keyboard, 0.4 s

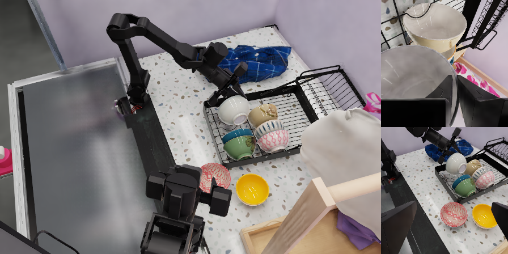R 11 708 335, 23 51 83, 97 -1 -26, 83. L 188 892 731, 78 46 -42, 59 -76 27, 3. Camera 1065, 0 83 56, 100 0 0

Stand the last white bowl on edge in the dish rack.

L> d3 f20 s8 x3
